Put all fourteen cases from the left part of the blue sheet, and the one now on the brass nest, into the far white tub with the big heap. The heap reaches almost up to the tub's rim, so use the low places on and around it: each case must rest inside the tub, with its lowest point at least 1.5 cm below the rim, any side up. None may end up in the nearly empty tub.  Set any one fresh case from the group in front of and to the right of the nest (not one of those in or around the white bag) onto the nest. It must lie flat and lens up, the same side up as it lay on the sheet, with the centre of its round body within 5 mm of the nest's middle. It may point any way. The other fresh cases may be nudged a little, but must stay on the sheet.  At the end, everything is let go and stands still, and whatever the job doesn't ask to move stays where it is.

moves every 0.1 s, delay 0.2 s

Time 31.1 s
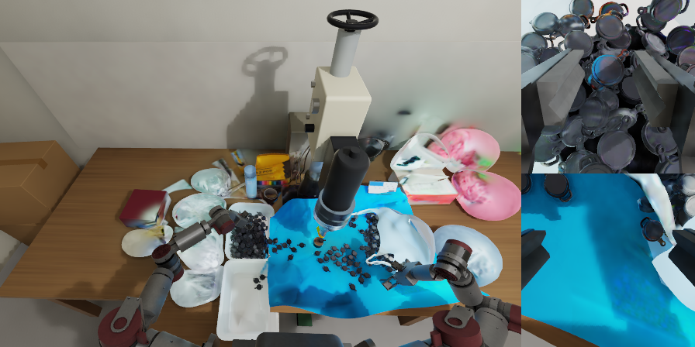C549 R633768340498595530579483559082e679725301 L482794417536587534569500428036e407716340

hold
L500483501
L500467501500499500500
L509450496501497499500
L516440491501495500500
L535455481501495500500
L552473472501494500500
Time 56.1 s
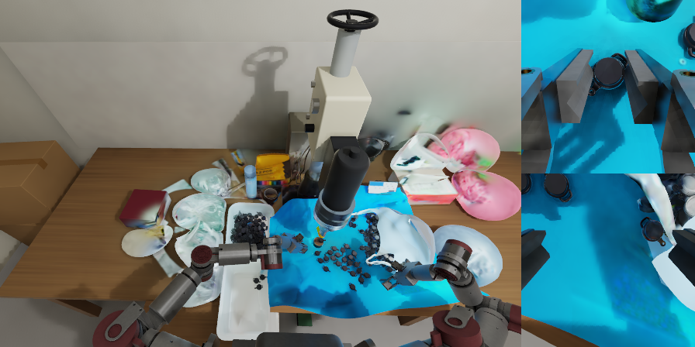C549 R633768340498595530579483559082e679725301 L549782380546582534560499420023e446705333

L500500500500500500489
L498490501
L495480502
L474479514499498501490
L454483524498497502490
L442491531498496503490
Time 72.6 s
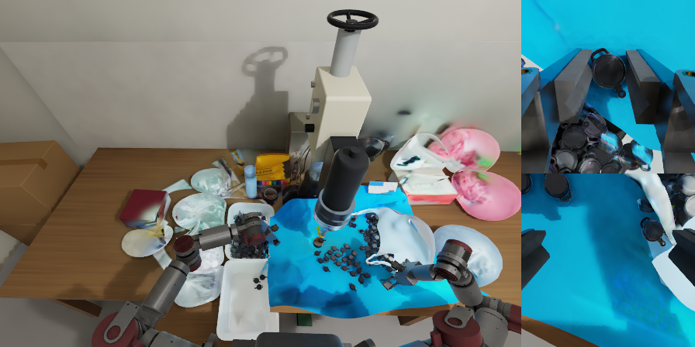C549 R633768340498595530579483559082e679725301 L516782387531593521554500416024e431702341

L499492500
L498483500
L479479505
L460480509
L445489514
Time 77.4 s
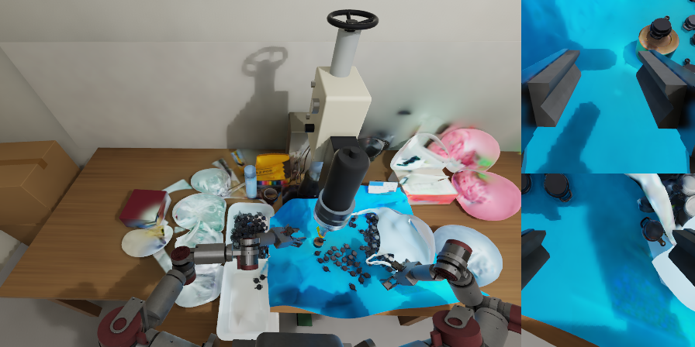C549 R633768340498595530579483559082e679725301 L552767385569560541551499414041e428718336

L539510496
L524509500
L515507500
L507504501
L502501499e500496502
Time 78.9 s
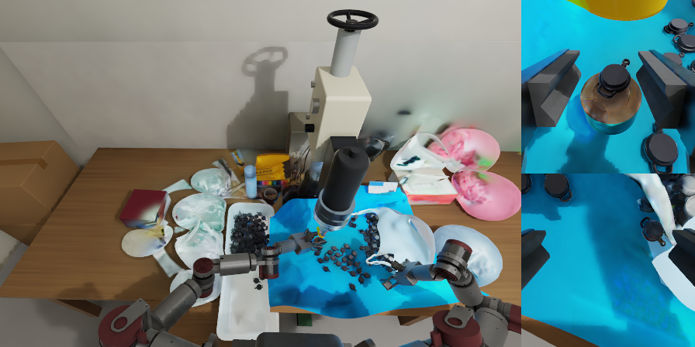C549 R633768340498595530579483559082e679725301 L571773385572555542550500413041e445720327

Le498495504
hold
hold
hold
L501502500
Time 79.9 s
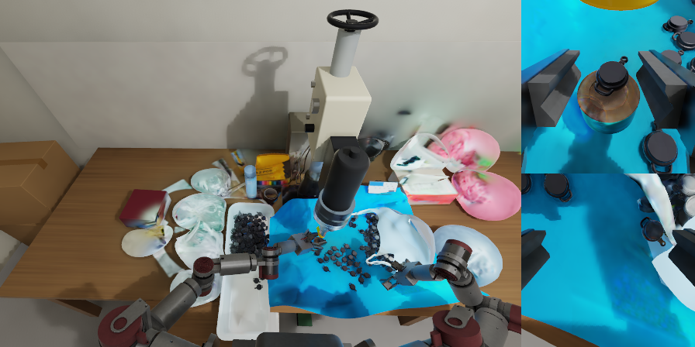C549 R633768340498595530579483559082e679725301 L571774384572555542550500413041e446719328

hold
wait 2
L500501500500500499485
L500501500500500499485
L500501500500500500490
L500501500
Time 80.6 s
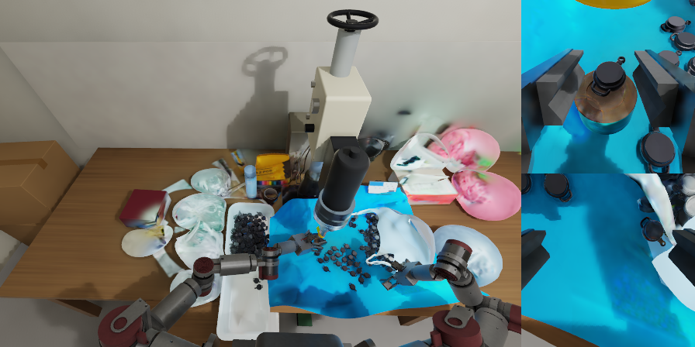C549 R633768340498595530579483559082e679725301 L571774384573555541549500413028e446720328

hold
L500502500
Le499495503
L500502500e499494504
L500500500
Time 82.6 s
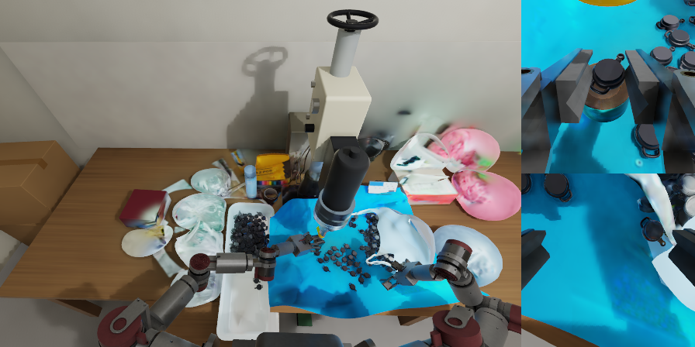C549 R633768340498595530579483559082e679725301 L562771381570556544554499416023e436720332

L432502507497485503490
L432504506496483504490
L432504505496482504490
L433503504497482504490
L432503504497482504490
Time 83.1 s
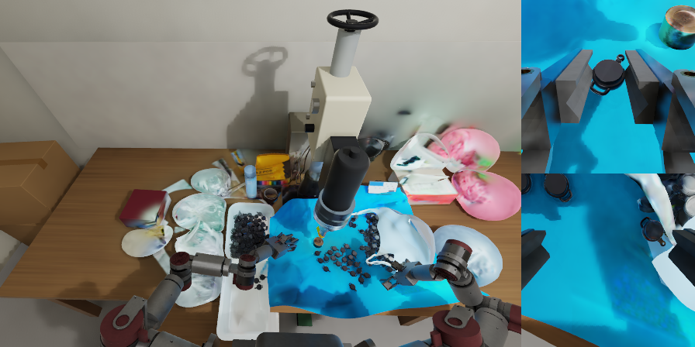C549 R633768340498595530579483559082e679725301 L527771384551563558576498435023e418725334

L434507503496484504490
L434512503497485503490
L452521503498489502490
L469530502498493502490
L485526501499496501490
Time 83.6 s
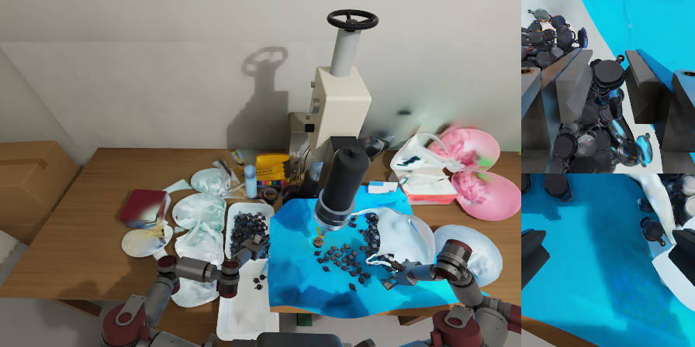C549 R633768340498595530579483559082e679725301 L497778386532569565590499457023e408730333

L494520500
L498513500
L499509500
L500504500500500500514
L500501501500500500514
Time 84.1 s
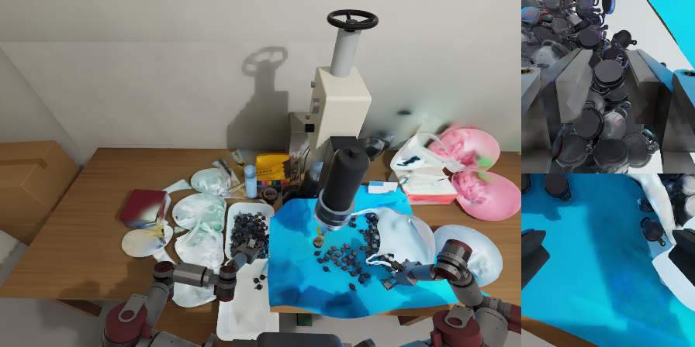C549 R633768340498595530579483559082e679725301 L494786386530569565591500459023e404733330

L499499501500499500511
hold
hold
hold
hold
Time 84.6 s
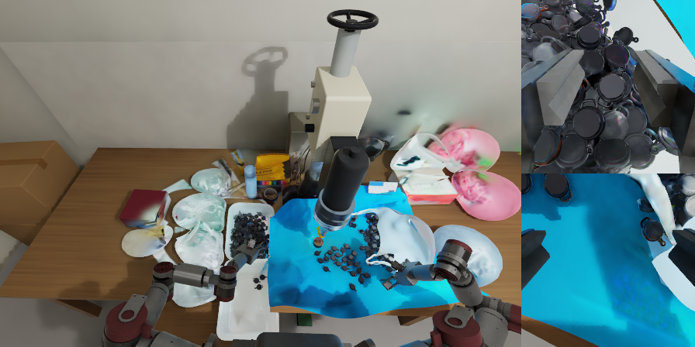C549 R633768340498595530579483559082e679725301 L494787386530570565591500459036e405731331

L500485500498500501500
L500470499496501502500
L492456493487502505500
L483451486479503509500
L474456478479503509500
L466467471481502508500
L470480476489501505500
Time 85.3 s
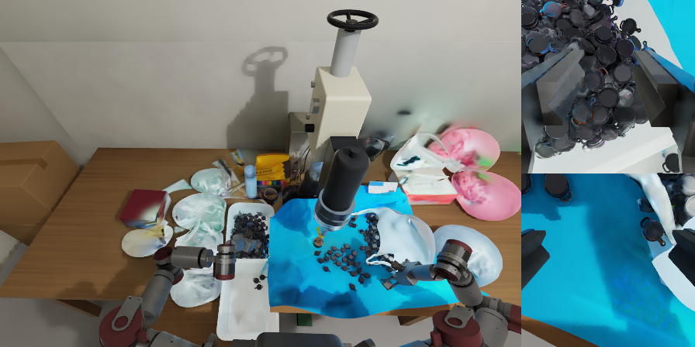C549 R633768340498595530579483559082e679725301 L484767378520590539589500455036e407717339

L477488483497500501500
L486496491
L495500498
hold
hold
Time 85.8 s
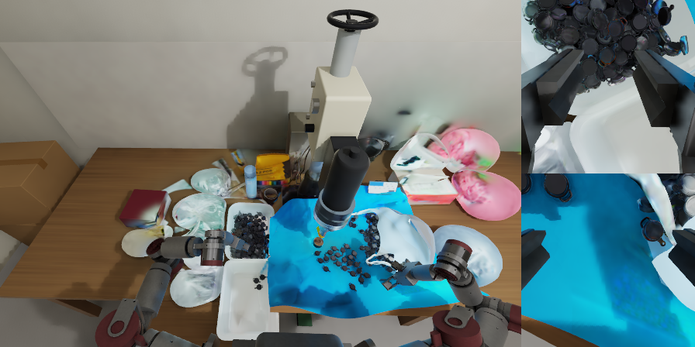C549 R633768340498595530579483559082e678725302 L475763372517593533589500454036e405710342

hold
R488493499500499501460
R476486498501498502460
R456483502504492508464e483495525
R442483505506488513483e492494515
R441489508507486515500
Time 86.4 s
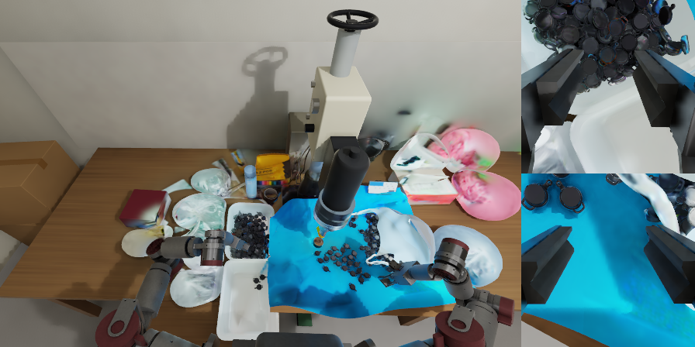C549 R622764340492594532577486562040e674727306 L475763372517593533589500454036e405711342

R440496511508485517500
R442502510507486518500
R443505509506486518500
R443510509505487516500
R443514509504488515500
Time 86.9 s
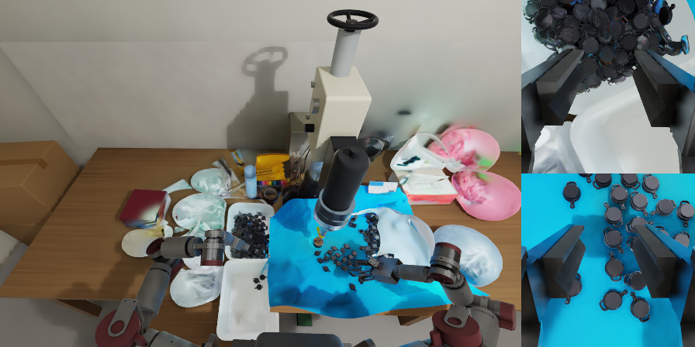C549 R590760347454580539559495580036e674732300 L475763372517593533589500455036e405711342

R457521506502491511500
R472528503501495507500
R487525500500498503500
R497520497
R500510499
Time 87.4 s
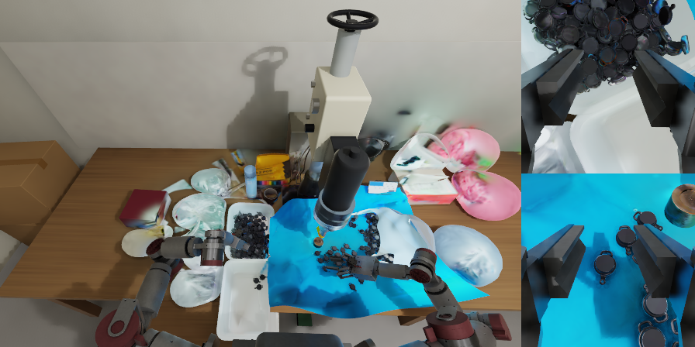C549 R571770352436568535547499588036e671742288 L475763372517593533589500455036e405711342

R500503499
hold
hold
R499505501
R497510502
R497512501
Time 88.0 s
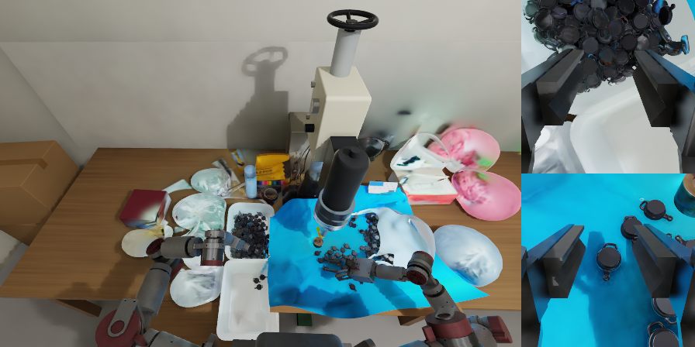C549 R571773352436568535548499588036e671744285 L475763372517593533589500455036e405711342

R498511500
R499510500
R500509499
R500507499
R500505500
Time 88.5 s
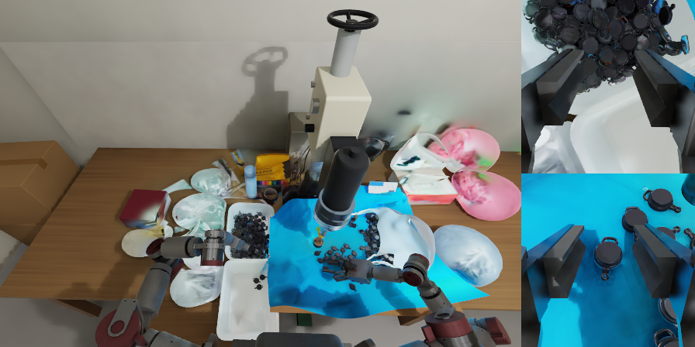C549 R570779352436568535548499588036e670745283 L475763372517593533589500455036e405711342

R500502500
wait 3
R500501500
R500502500500501501500
hold
R500502499
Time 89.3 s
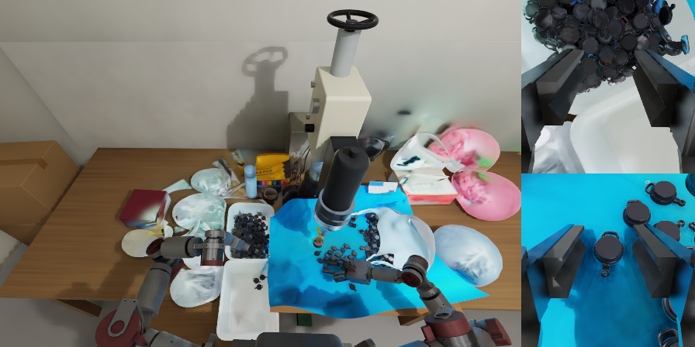C549 R570780352436568535548500588036e670746282 L475763372517593533589500455036e405711342

R500502500
R500502500
R500502500
hold
R500502500
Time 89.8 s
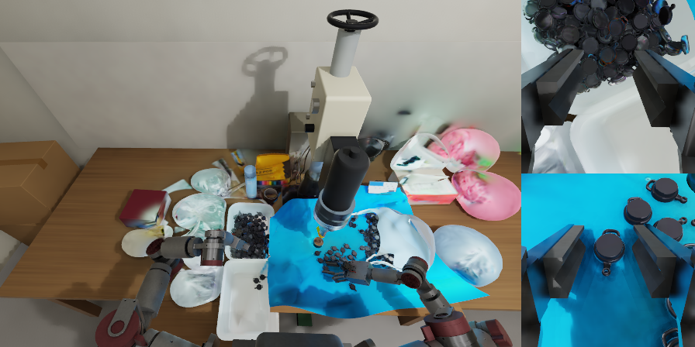C549 R570781352436568536548500588036e671746281 L475763372517593533589500455036e405711342

R500502500
R500502500
R500502499
R500500500
hold
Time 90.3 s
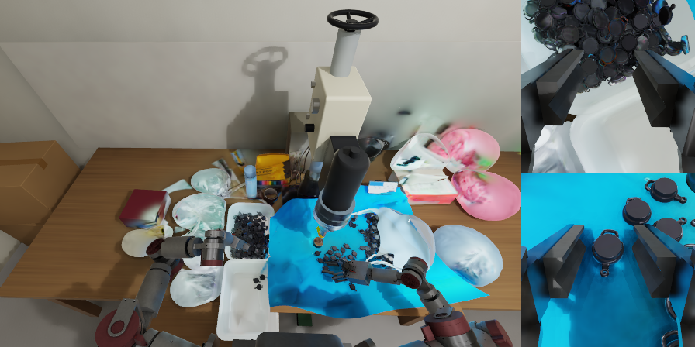C549 R570781352435567536549500587036e670746280 L475763372517593533589500455036e405711342

hold
hold
R500500499500500500474
R500498499500499500474
R500498500500499500484
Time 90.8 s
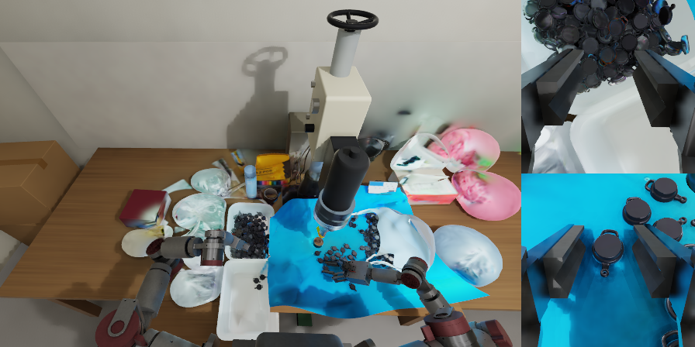C549 R570781352435567536548500588027e670746281 L475763372517593533589500455036e405711342

R500500500500500499488
R500500500500500500488
R500500500500500500488
hold
R500491500
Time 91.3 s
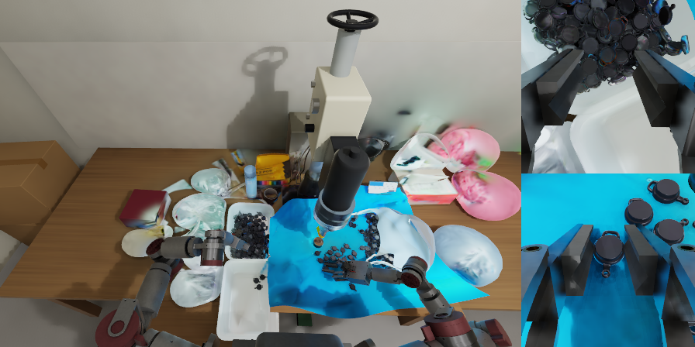C549 R570781352435568535548500588023e670746283 L475763372517593533589500455036e405711342

R500483500
R499474512
R499467523
R497475541
R496487556
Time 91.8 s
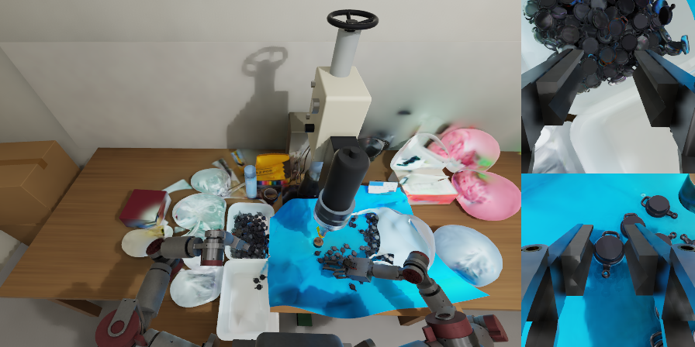C549 R570772356436569534548500588023e667745290 L475763372517593533589500455036e405711342

R494494553
R492496547
R490501533
R489504521
R490505511
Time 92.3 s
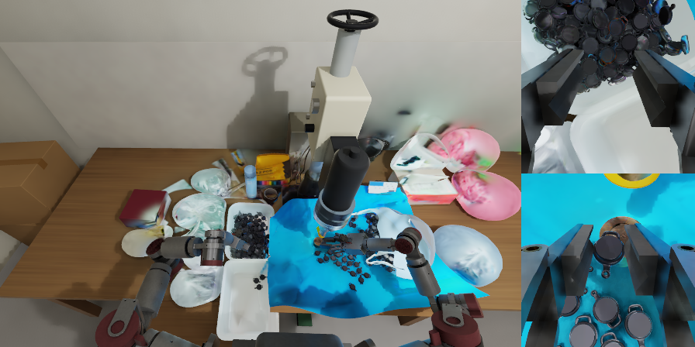C549 R568770381436569535548500588023e658743305 L475763372517593533589500455036e405711342

R492505505
R496503502
hold
hold
hold
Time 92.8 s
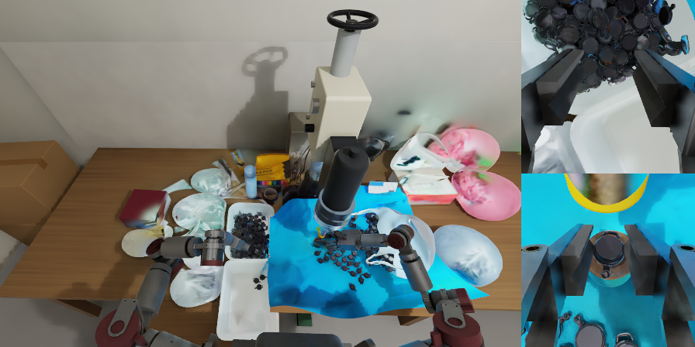C549 R566772383436568535548500588023e655744308 L475763372517593533589500455036e405711342

R499500501
R499501501
R499502501
R499503501
R499502501
R499502501
R499502500
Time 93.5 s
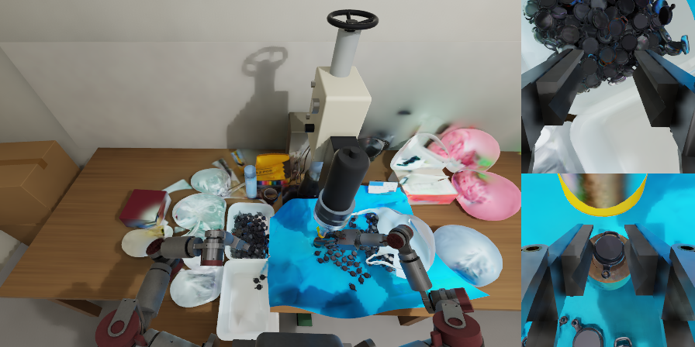C549 R565773384436568535548500588023e654744308 L475763372517593533589500455036e405711342

R500502500
R500502500
R500502500
R500502500
hold
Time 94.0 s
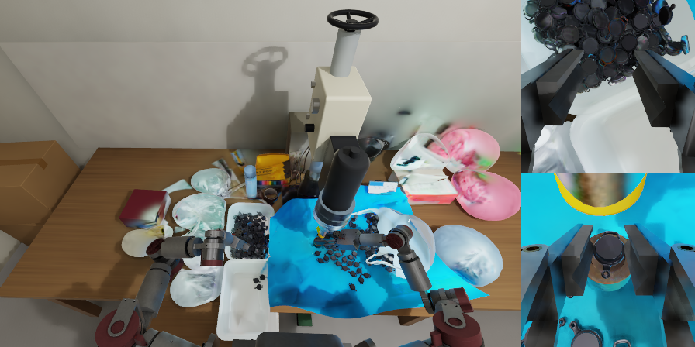C549 R565773384436568535548500588023e654744308 L475763372517593533589500455036e405711342

hold
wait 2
R500500500500500500515
R500500500500500500515
R500500500500500500512
hold
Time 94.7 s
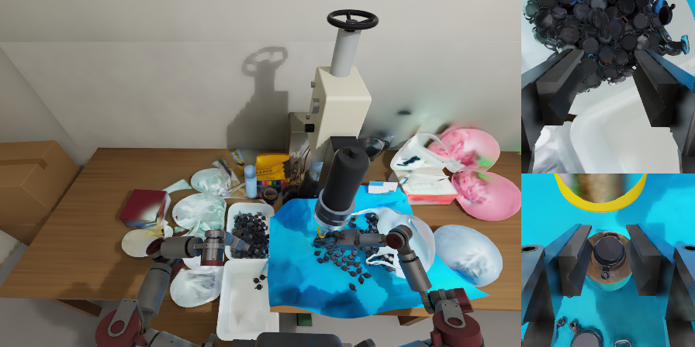C549 R565774384436568535548500588035e654744308 L475763372517593533589500455036e405711342

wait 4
R500499500
R503494499
R506489497
R517484491
R527480487
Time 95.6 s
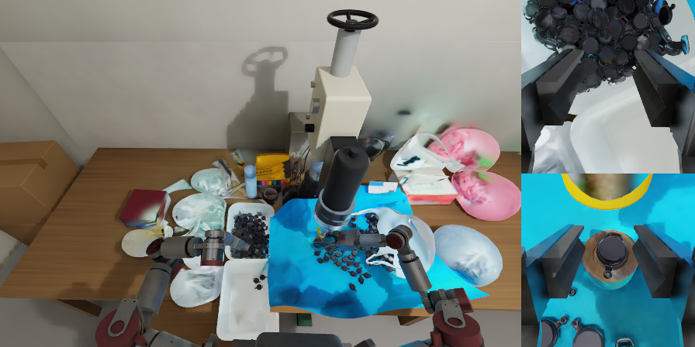C549 R567771383436568535547500588037e658743306 L475763372517593533589500455036e405711342

R535481484
R539481482
R532486486
R524490490
R512495494
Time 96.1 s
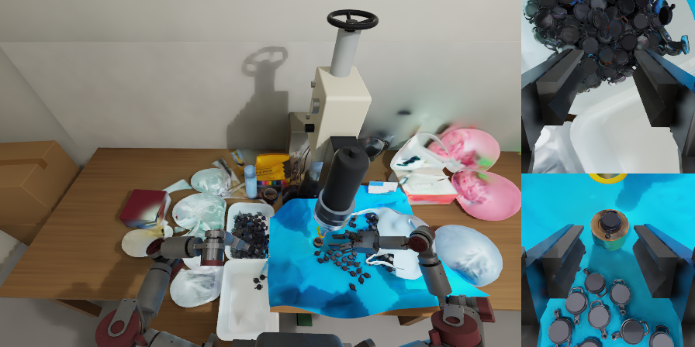C549 R582762375436568535548499588037e666739302 L475763372517593533589500455036e405711342

R504499498
hold
hold
hold
hold
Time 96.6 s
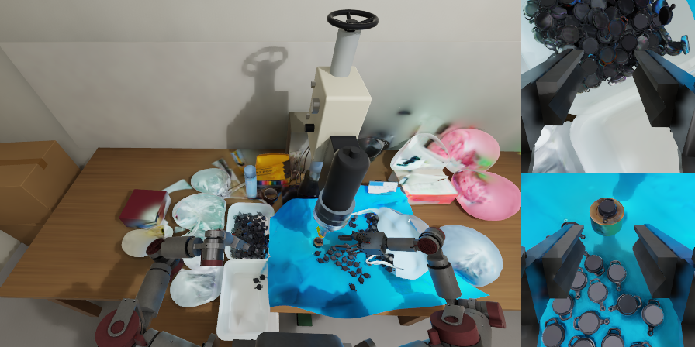C549 R585761374436568535548499588037e670737300 L475763372517593533589500455036e405711342

hold
hold
hold
hold
hold
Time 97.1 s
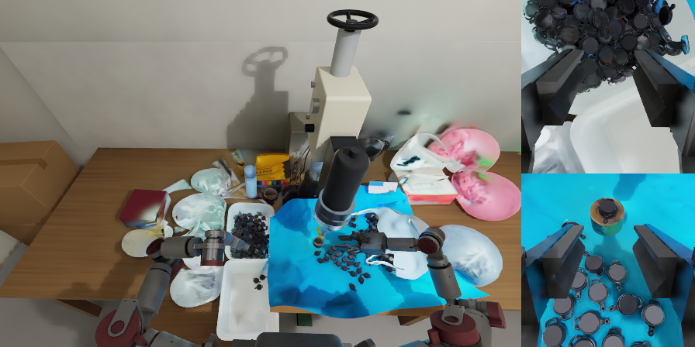C549 R585761374436568535548499588037e670737300 L475763372517593533589500455036e405711342

hold
hold
hold
hold
